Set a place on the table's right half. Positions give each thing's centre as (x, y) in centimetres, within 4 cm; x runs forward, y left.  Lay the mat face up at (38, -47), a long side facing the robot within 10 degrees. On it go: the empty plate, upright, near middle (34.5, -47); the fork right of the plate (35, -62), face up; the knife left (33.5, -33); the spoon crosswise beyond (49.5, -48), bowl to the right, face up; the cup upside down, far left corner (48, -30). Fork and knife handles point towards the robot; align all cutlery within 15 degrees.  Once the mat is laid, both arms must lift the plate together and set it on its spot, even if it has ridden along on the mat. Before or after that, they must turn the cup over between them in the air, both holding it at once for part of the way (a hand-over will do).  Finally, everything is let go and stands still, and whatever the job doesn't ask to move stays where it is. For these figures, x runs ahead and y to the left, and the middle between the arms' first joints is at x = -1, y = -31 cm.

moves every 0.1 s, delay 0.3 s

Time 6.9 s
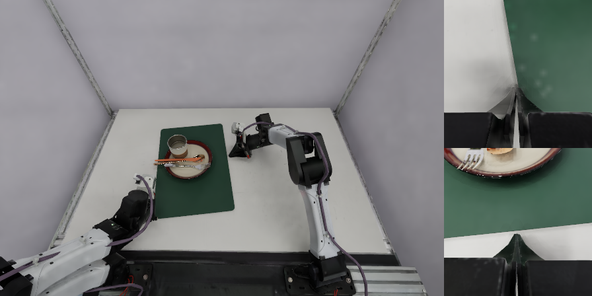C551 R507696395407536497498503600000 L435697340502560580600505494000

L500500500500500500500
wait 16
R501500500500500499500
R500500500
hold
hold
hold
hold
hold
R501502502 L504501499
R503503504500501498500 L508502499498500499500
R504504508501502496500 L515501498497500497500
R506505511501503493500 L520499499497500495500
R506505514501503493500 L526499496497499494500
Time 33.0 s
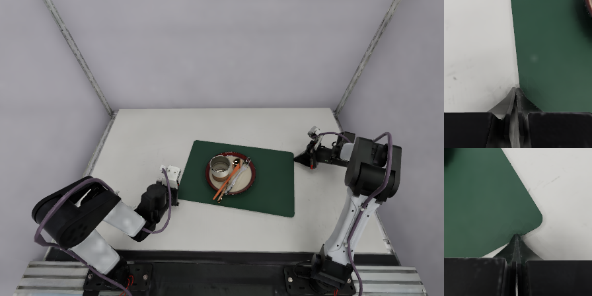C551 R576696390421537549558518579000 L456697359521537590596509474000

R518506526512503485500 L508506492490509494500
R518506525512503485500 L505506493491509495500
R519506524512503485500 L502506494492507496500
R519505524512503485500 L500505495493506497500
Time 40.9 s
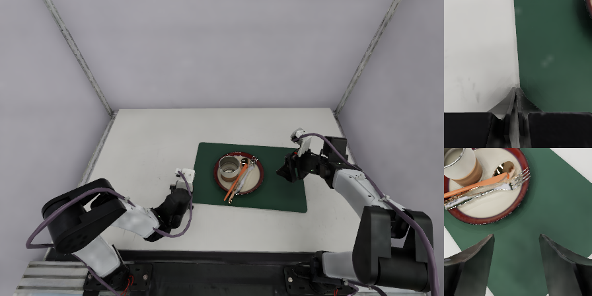C551 R553672362436549559572514567059 L467697355510540591598511484000

R470475490512509500511 L551503488498509488500
R476473494512506502500 L549503489498510488500
R479472497512509502514 L549503489497511487500
R478473498512510502514 L547503489496511487500
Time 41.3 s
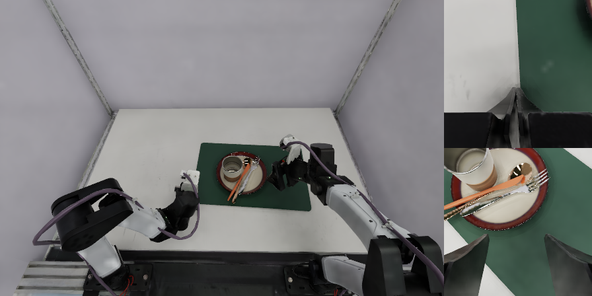C551 R544672356441551563576509564072 L470697354506538592599512489000

R471475491512510502510 L549503489495511487500
R475473495512507504500 L548503490495512487500
R491472507511509506500 L548503490495512487500
R502473515510509507500 L547503490495512486500
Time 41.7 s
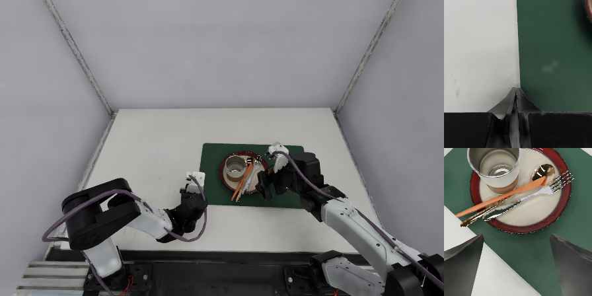C551 R535672349446553566578503562086 L474697353503536593599513491000

R502473516509507507500 L545503491495512486500
R498473513509503508500 L543503491495513486500
R496473512509502508500 L532502493495513486500
R495474511509501508500 L523501494495514486500
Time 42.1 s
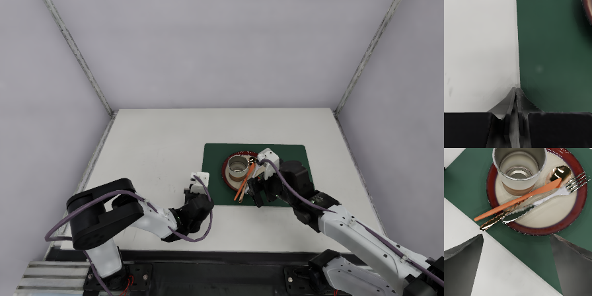C551 R531672346450553569580499559086 L477697353502536593599514493000

R496477509508500506500 L518501495495514486500
R496483507506499504500 L513501496495514486500
R497490504503499502500 L511501496496513489500
R497494502 L508500497497511491500
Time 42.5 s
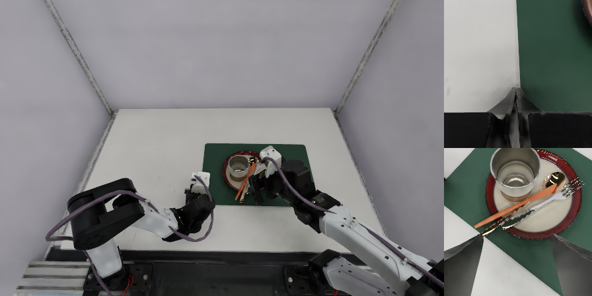C551 R531668348450548572582500557086 L477697353503537593599513492000

R497496500 L506500497498509493500
R497497500 L504500497498509495500
R498497500 L502500497499508496500
R499498501 L499499498499507497500
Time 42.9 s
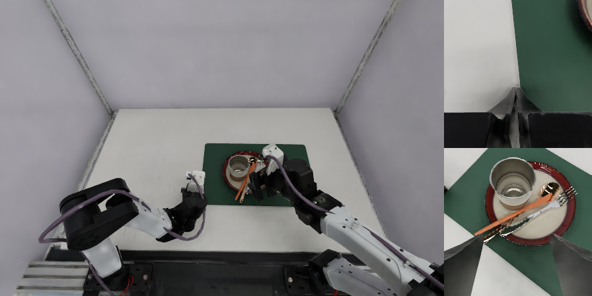C551 R531666349449544574583500556086 L477697353510538592599504487000

L500499498499507498500
L502499498499506498500
R501503499 L505499498499506498500
R501502499 L506499498500506498500
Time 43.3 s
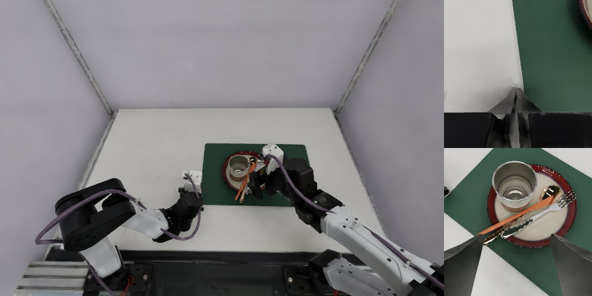C551 R531665349448543574582500557086 L476697353513539591599502485000

R501502499 L506499498500506498500
R501502499 L506499498500506498500
R501502499 L506499498500505498500
R501502499 L506499498500504498500
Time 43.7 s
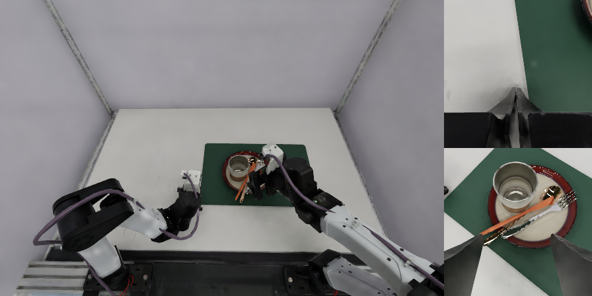C551 R530665349448543574582500557086 L475697353513539591599502485000

L506499498500503498500
L505499499
L504499499
L504499499
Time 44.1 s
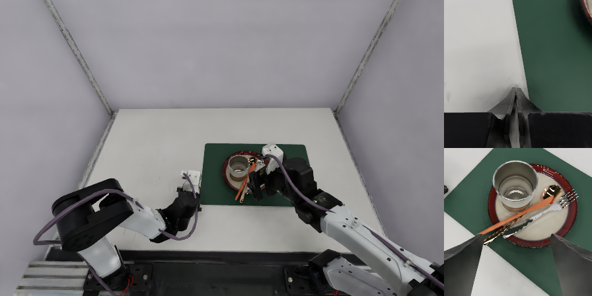C551 R530665349448544574582500557086 L475697353516539591598502482000

L504499499
L504499500
L503499500
L503499500
L503499500
L503499500
L503499500
L503499500
L502499500
hold
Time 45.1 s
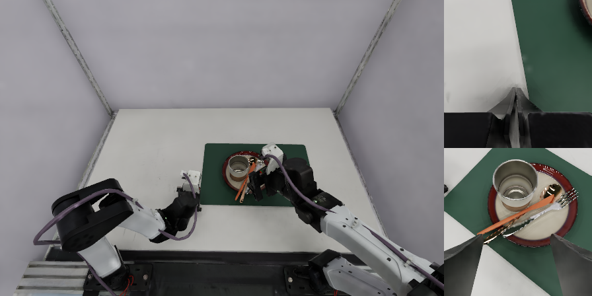C551 R531665349448544573582500557086 L475697353516539591598502481000

hold
R494507509499500499500
R488515518497500498500
R482520526496500498500
R479518531497500498500
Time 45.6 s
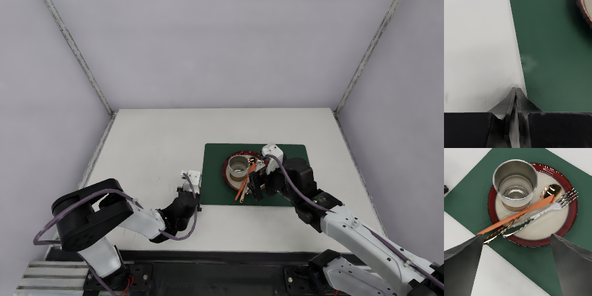C551 R531665349448544573582501557086 L475697353517539590598501481000

R477515531499500499500
R476507533502500500500
R475504536503501501500
R477506533502501501500
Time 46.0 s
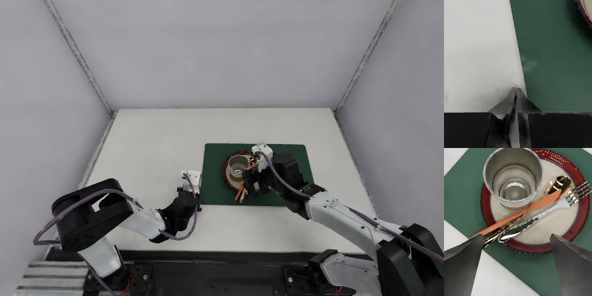C551 R527676354451554568582501557086 L475697353517539590598501481000

R483502525
R485500521503501502500
R486498519503501503500
R485498520503501503500
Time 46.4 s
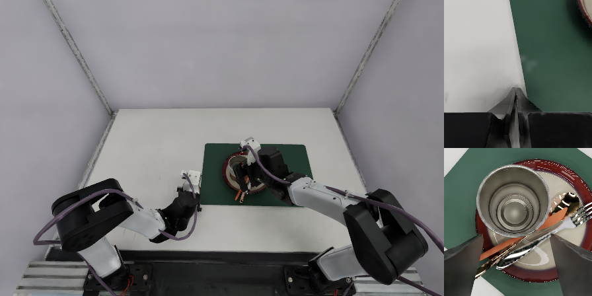C551 R521680363453557567582500558086 L475697353517539590598501481000

R487498516502501503500
R488498514502501503500
R489497512502501503500
R489497512502501503500
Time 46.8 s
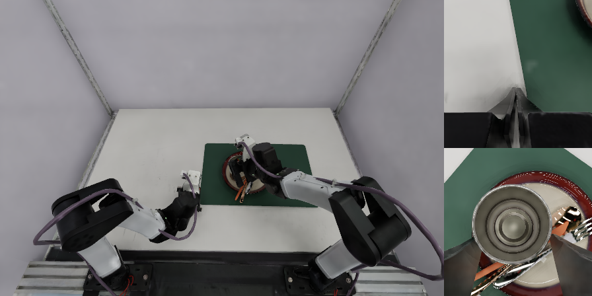C551 R518682368453557567582500558086 L475697353517539590598501481000

R490498511502501502500
R492497509
R492497508502500502500
R492497508502500503500
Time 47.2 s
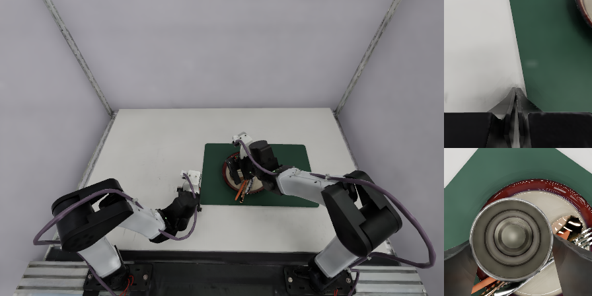C551 R516683371453556568582500557086 L475697353517539590598501481000

R493497507502500503500
R494497505
R495496503501501502481
R495496503501501502481
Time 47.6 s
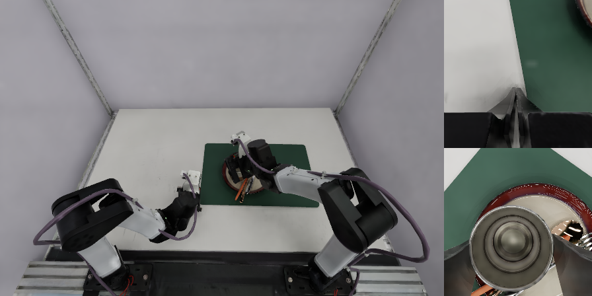C551 R515683372453556568582499557086 L475697353517539590598501481000

R496496503501501502486
R497498502
R498498502
R498498502
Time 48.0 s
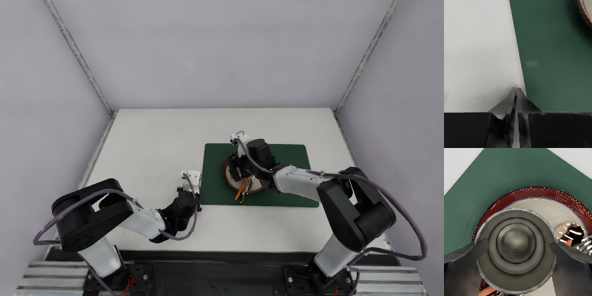C551 R515683373452556568582500557072 L475697353517539590598501481000

R499498501501500501480
R499498501
R500498501
R500498501
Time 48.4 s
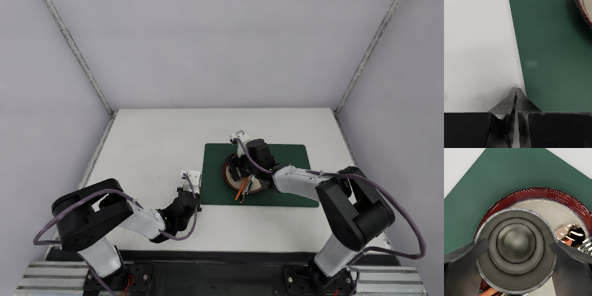C551 R514683373452555568582501557072 L476697353517539590598501481000

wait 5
R501491500500500501490 L497488500
R501483500499501502490 L494475501499500498500
R501478500498502508490 L492467501498500493500
R500475499496504513490 L491463503499498487500
